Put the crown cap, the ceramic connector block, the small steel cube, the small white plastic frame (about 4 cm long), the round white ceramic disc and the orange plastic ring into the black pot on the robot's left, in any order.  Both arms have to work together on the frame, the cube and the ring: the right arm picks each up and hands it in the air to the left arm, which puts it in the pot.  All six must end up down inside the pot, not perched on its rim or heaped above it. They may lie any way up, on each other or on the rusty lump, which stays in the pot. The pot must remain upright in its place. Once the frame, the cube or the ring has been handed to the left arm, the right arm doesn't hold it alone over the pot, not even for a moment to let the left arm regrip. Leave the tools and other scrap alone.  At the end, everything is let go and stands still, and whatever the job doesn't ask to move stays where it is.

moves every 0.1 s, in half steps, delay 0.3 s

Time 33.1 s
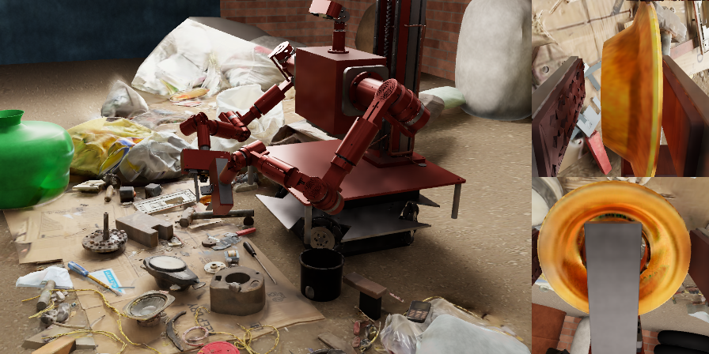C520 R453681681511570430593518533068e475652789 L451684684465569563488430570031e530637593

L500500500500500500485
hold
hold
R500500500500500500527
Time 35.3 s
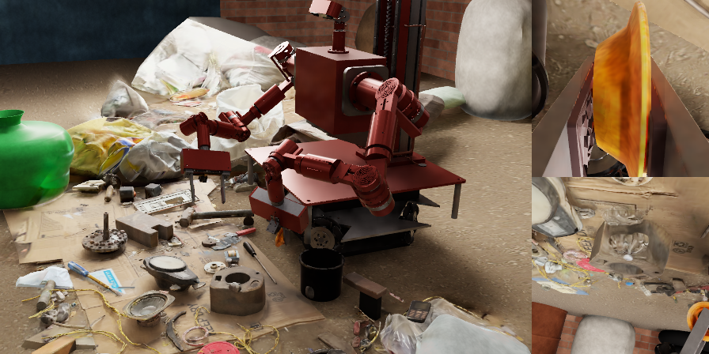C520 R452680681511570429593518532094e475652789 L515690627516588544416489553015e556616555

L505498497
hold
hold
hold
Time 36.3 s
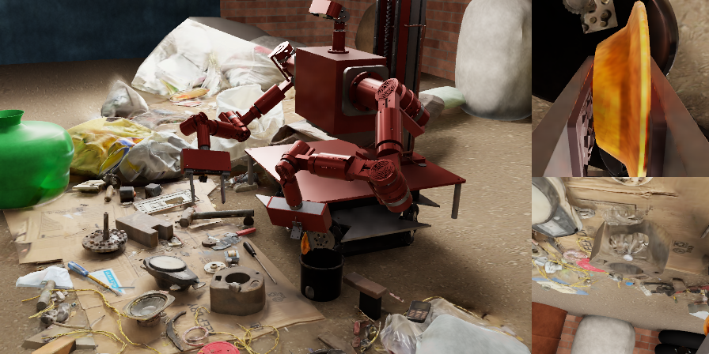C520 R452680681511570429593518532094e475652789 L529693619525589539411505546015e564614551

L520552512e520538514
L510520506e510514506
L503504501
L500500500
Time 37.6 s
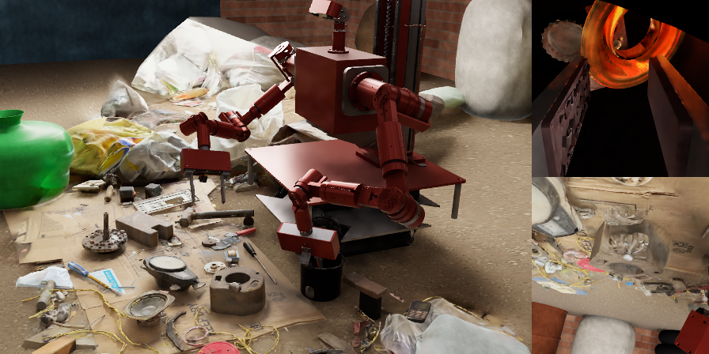C520 R452680681511570429593518532094e475652789 L535714623521592534411504546027e570630556

L498486492499500498500e496496497
L494454473495504491500e475470489
L494420453489508485500e455444482
L495398446487508485500e454428480
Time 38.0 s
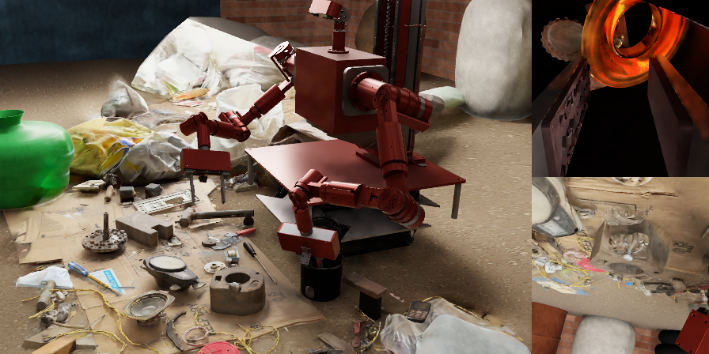C520 R452680681511570429593518532094e475652789 L535713623522591534412504546027e570629556

L498400448490508487500e462428482
L502432467495506491500e480452488
L499472487e491482496
L498494497
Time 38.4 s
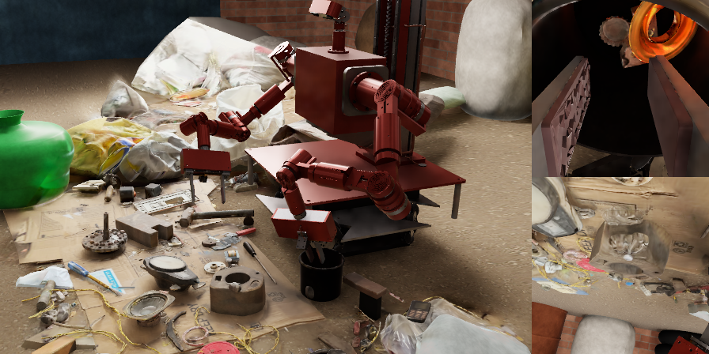C520 R452680681511570429593518532094e475652789 L534699615531591527415515550027e563620554

hold
hold
hold
R498502501e500500500
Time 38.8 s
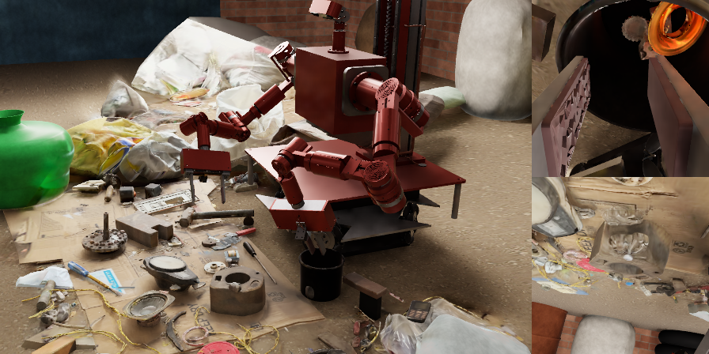C520 R452680681511570429593518532094e475652789 L534690610535590524416519551027e560613552

R496508505502496503500e500500500
R489514509506492510500e497498499
R481520515506490515500e495496498
R477524520508486518500e494494501
R472530523512482521500e489492497
R467534528514478524500e489490497
R464536534515474526500e490492499
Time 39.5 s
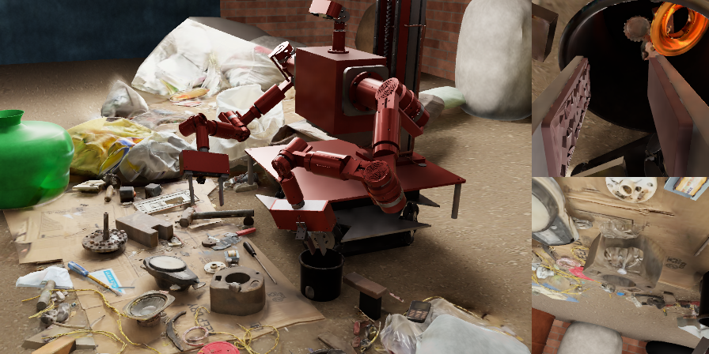C520 R450684683510573433589524540094e475652789 L534690610536590524416519551027e560613552

R460538539516472528500e489490497
R460540543517470527500e489490497
R459538549519466526500e486488496
R457536554522464527500e486486496
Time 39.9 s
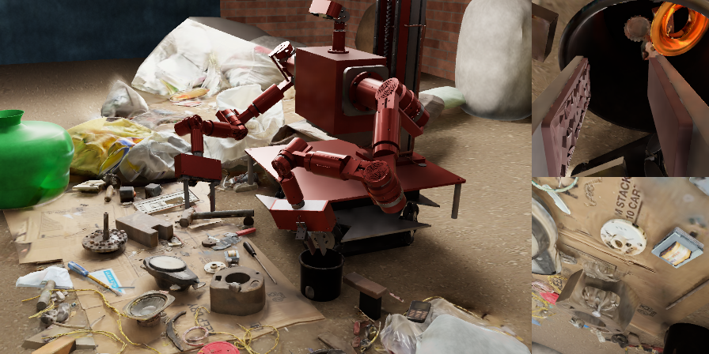C520 R443692690506581442574535558094e472650788 L534690610536590524416519551027e560613552

R458536556523464524500e486486496
R460534559523462521500e486486496
R461528561522462519500e486486496
R462526563523462517500e487486498
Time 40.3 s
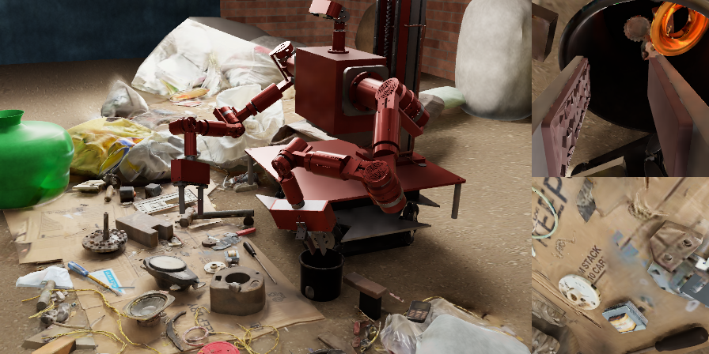C520 R434700700502590457547537580094e470647787 L534690610536590524416519551027e560613552

R463524565524462514500e486484496
R466520563523462512500e486486496
R470516561521464509500e489486497
R473512559522466506500e489486497
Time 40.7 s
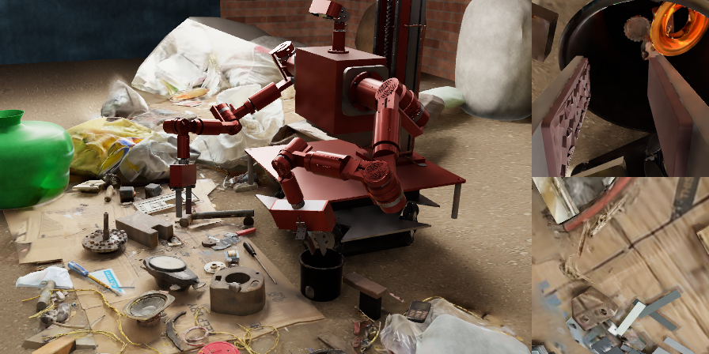C520 R426707714499596473515526595094e467644786 L534690610536590524416519551027e560613552

R476508555521468504500e491486496
R479506549518472504500e492490498
R483506544514476501500e493492499
R487504537512478500500e495492498
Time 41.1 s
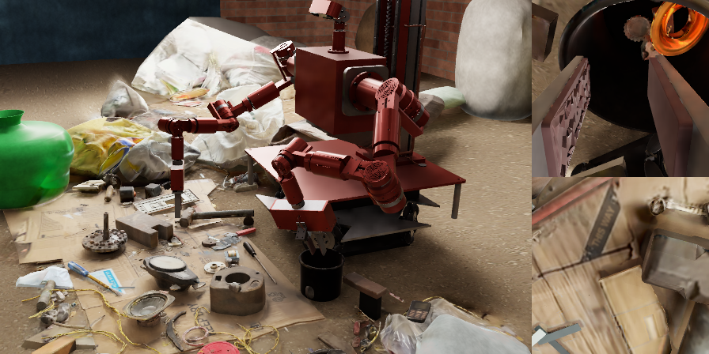C520 R419710727497599490487510599094e464641786 L534690610536590524416519551027e560613552

R490502531511484499500e495494498
R492500523509488500500e496494497
R495500512504492500500e498498501
R499500503e499500503
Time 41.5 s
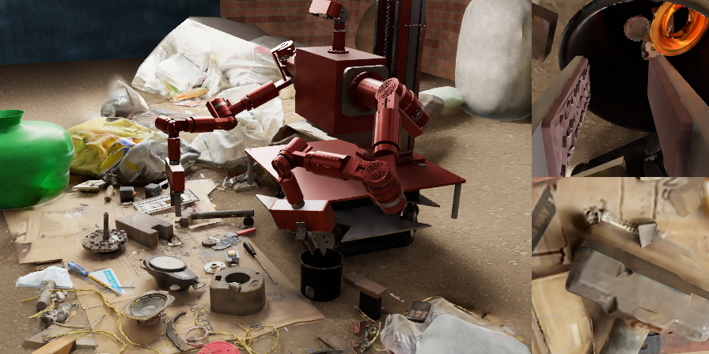C520 R416711736497600500469499595094e463639785 L534690610536590524416519551027e560613552

hold
hold
hold
hold
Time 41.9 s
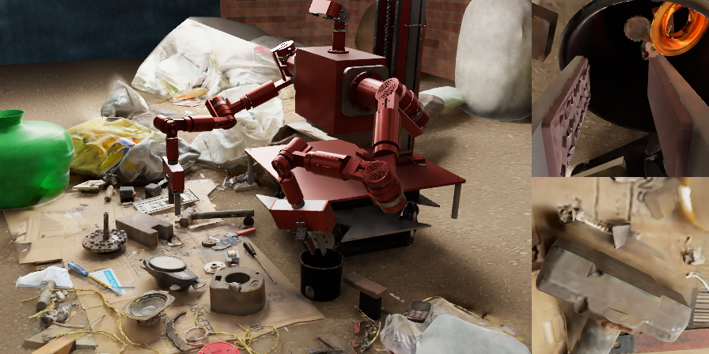C520 R415711739497600503465496593094e462638785 L534690610536590524416519551027e560613552

R501502502500500500460
R501502502500500500460
R500500500500500500460
R500500500500500500465
R500500500500500500478
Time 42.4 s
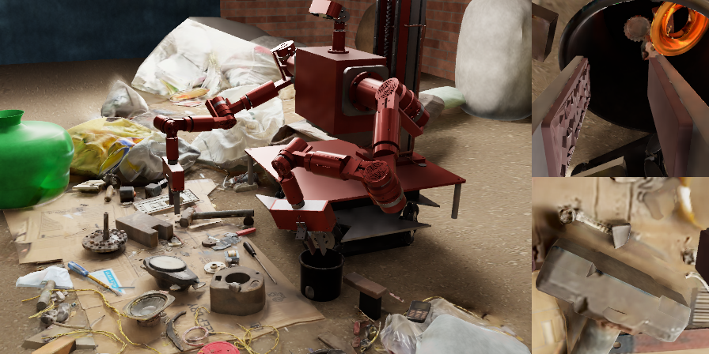C520 R415711739497600503465496593068e462638785 L534690610536590524416519551027e560613552

R500500500500500500492
hold
hold
hold
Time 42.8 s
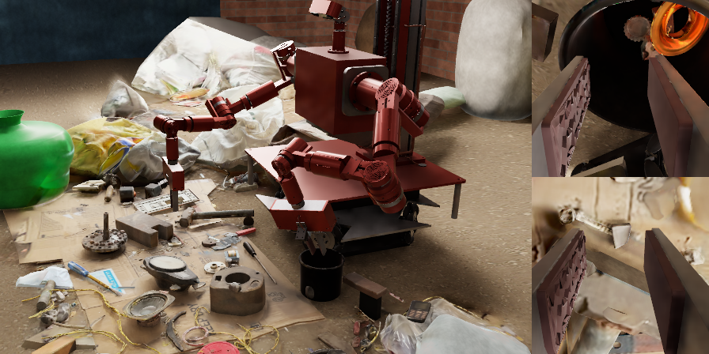C520 R415711739497600503465496593026e462638785 L534690610536590524416519551027e560613552

R493516499497498499500e505504497
R487554501495490498500e512508484
R493584504494484494500e518510476
R506572506498486492500e514504476
R505530502499494498500e506502490
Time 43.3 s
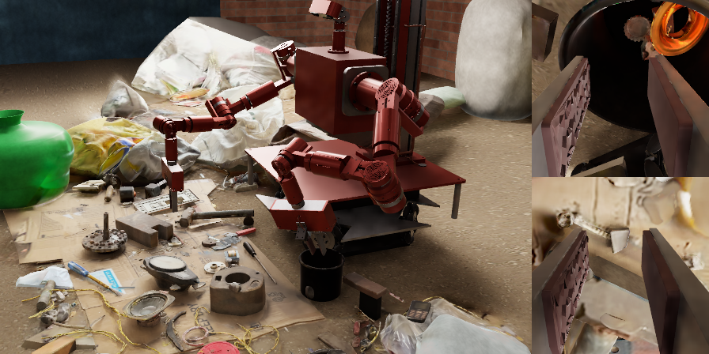C520 R413714739498600502462497593025e463639784 L534690610536590524416519551027e560613552

R502504499
hold
hold
hold
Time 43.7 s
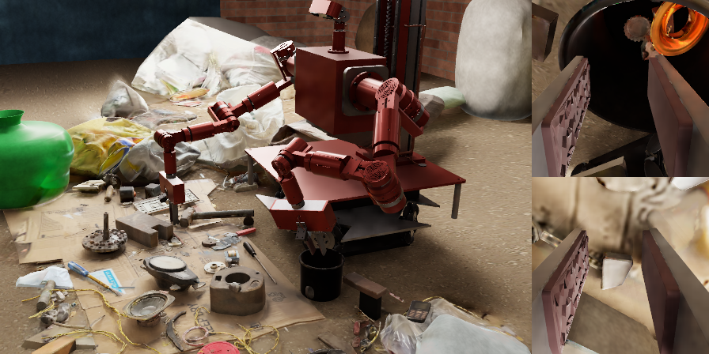C520 R413725740500600500455500589025e465640781 L534690610536590524416519551027e560613552

hold
R500500500500500500475
R500500500500500500476
R500500500500500500488
R500500500500500500488
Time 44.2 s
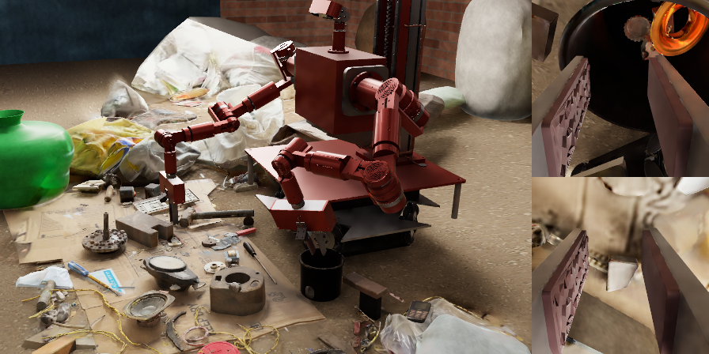C520 R413725739500600500455500589019e465640781 L534690610536590524416519551027e560613552

R500500500500500500488
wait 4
R496482500501504502490e495494503
R494442501505512504490e487492514
R502420503507516505490e482490521
R507436505507512505490e486492520
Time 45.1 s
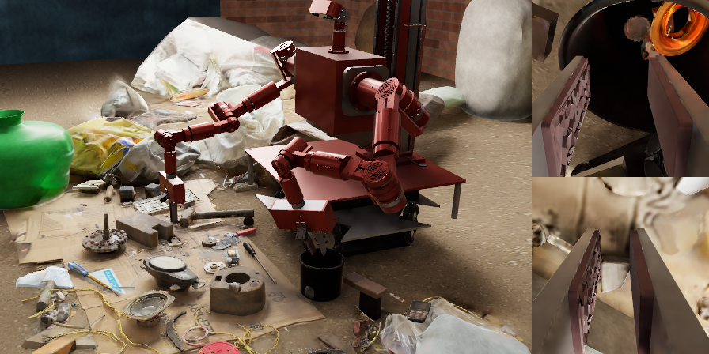C520 R414725739500600500456500590013e465640782 L534690610536590524416519551027e560613552

R505474504504504503490e494498510
R501496502
hold
hold
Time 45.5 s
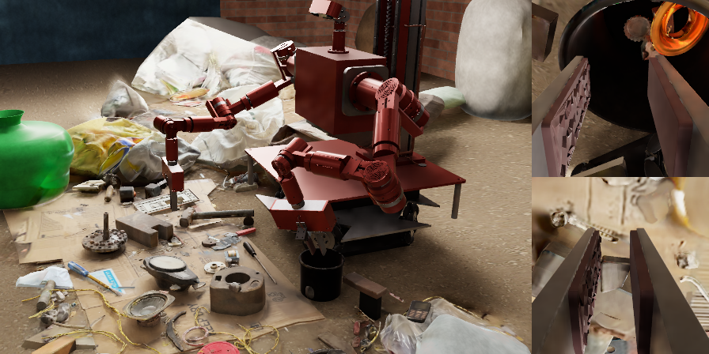C520 R414712740497600504464495593013e463639785 L534690610536590524416519551027e560613552

hold
R501500497500502500490e500500500
R502500492496506500490e500502500
R505498481493510499490e504504503
R509500472491516500490e504504500
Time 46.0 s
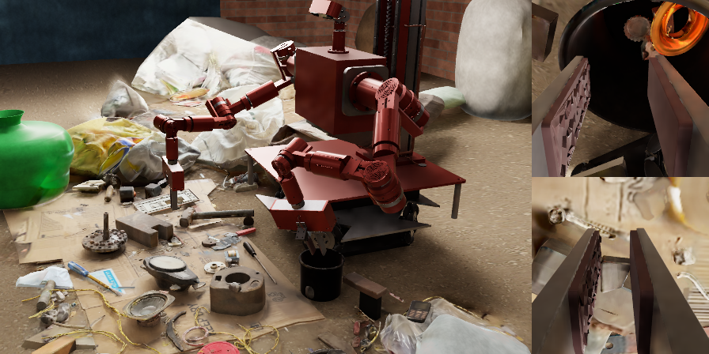C520 R414711740497600505465494593013e462639785 L534690610536590524416519551027e560613552

R513498463487520501490e505508502
R517496456486524499490e508510502
R519496452483528498490e507510501
R521492444480532497490e509512504
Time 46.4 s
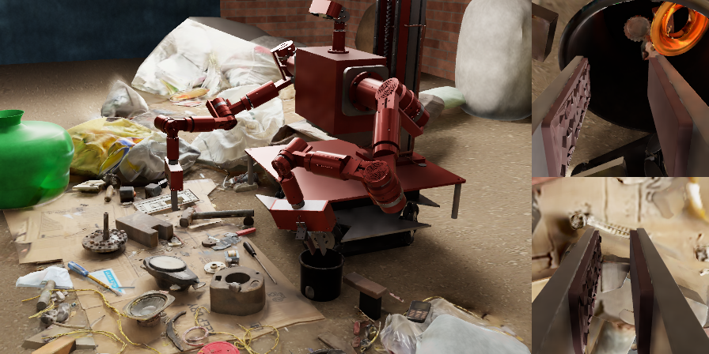C520 R415711736497600499474500596013e463640786 L534690610536590524416519551027e560613552

R527490441478534494490e510512501
R531486437477534492490e513512502
R533482436477538488490e510512501
R535478436476538486490e513512502
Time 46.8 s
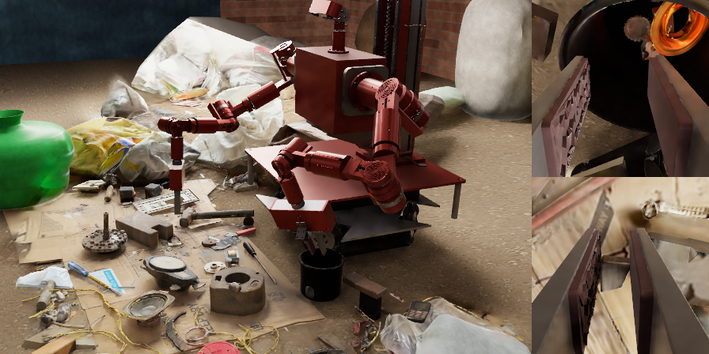C520 R420710725497599486497514599013e465642786 L534690610536590524416519551026e560613552

R539474434475538484490e514516504
R542472435475540480490e514514504
R542468440476540477490e514514504
R543464441477536476490e514514504
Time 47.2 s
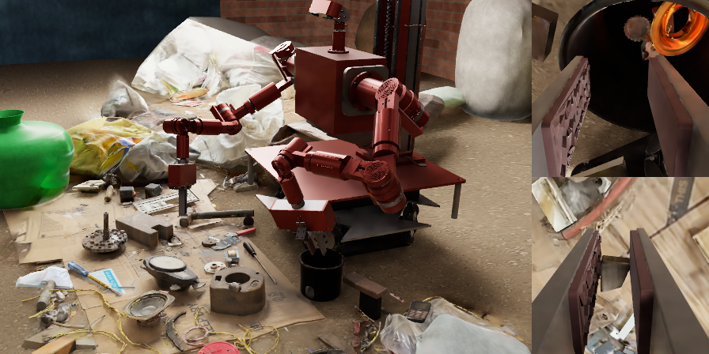C520 R427705711499595469527530591013e468645787 L534690610536590524416519551026e560613552

R545464445479534475490e513512502
R543462450480534472490e514512504
R542460453480532472490e514512504
R541462459482528471490e512512505
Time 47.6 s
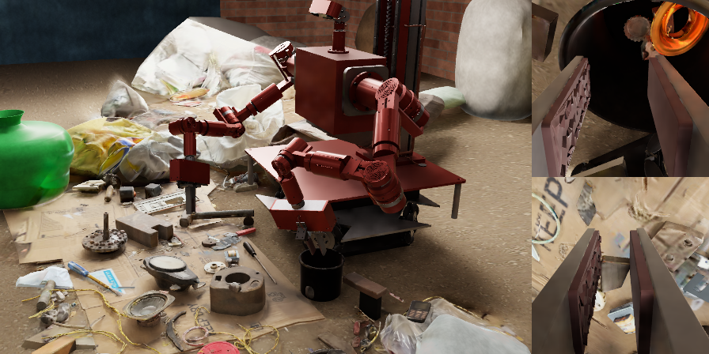C520 R436698698503588452558538572013e471648788 L534690610536590524416519551026e560613552

R538462465484524472490e511510503
R535464469486522476490e511510503
R531468473487520477490e509508504
R527474478490516478490e508506502
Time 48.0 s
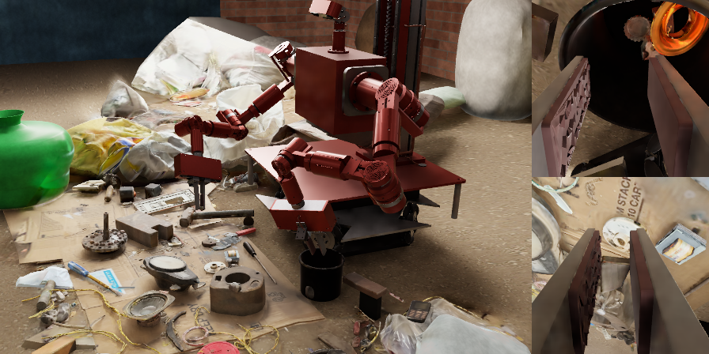C520 R445690688508578439580532551013e473651789 L534690610536590524416519551026e560613552

R521478484493512483490e506504499
R516484488496508489490e504504500
R510490494498504492490e503502501
R503496498e501500502
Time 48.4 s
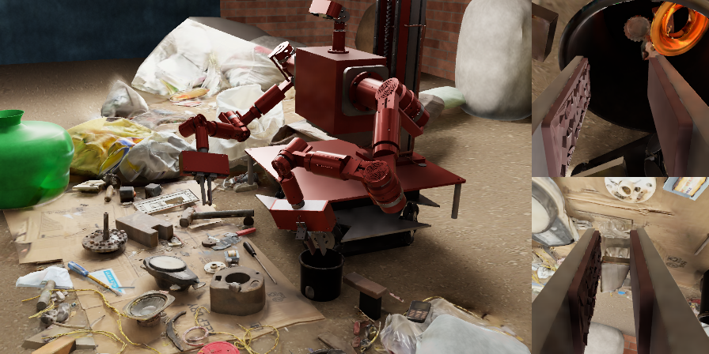C520 R451683683511571431591521536013e475652790 L534690610536590524416519551026e560613552

hold
hold
hold
hold
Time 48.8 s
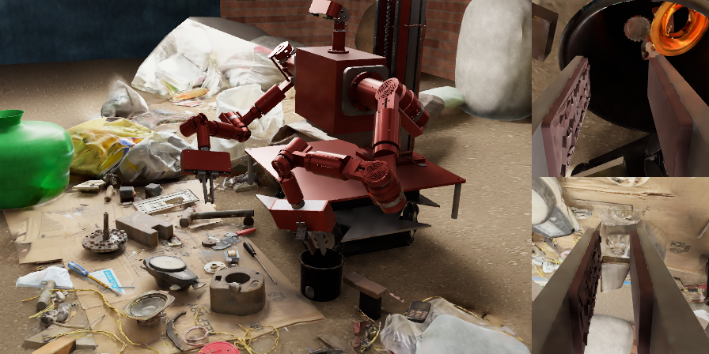C520 R453681681512569429593518533013e476653790 L534690610536590524416519551026e560613552

L487504510502502503500e493506504
L446516535510510517500e478518515
L397524570519518533500e463534528
L356524602526524545500e449548545
L328514631530530557500e441554558
L315494652530534566500e438556569
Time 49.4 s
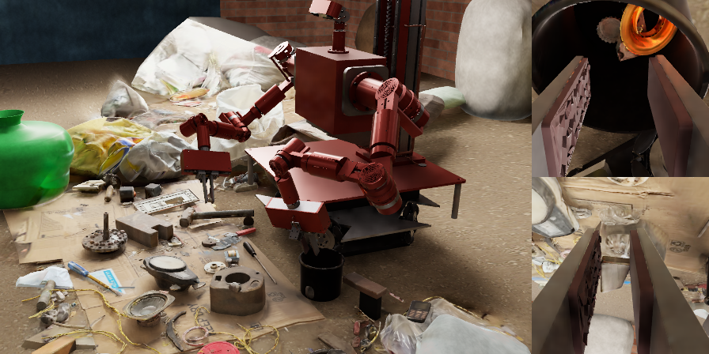C520 R453681681512569429593518533013e476653790 L530691613532591526418513555026e558615553

L317472660529536571500e439552578
L331452660526534570500e443548583
L351436651523528565500e448540582
L382432629517524555500e457530575
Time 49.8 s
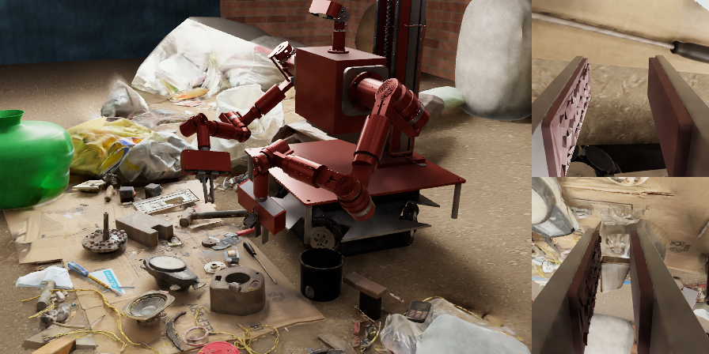C520 R453681681512569429593518533013e476653790 L489693645495590544441462572026e544627568

L417442597512518541500e469520559
L453462559508508526500e483512535
L483486523503502510500e493504513
L497498504
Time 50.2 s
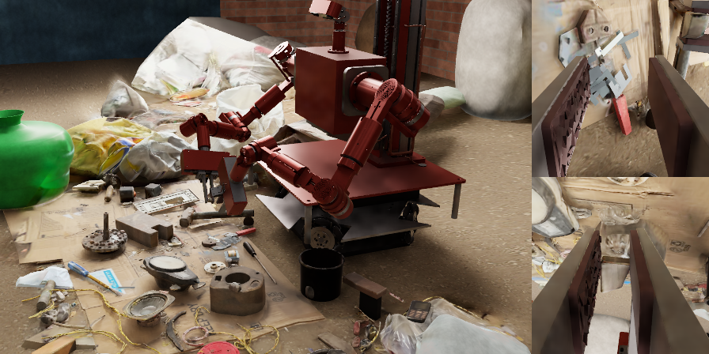C520 R453681681512569429593518533013e476653790 L460680674469573561481433572026e535635583

hold
hold
hold
L497504502e496500505
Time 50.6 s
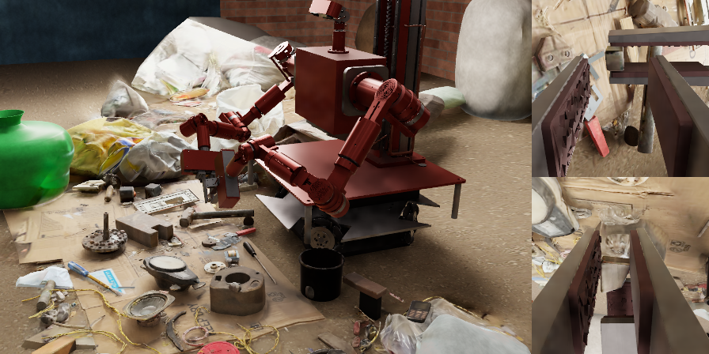C520 R453681681512569429593518533013e476653790 L455676679464569563488430570026e533636587

L488512507e492502511
L487512510e492502514
L494504506e495500507
hold
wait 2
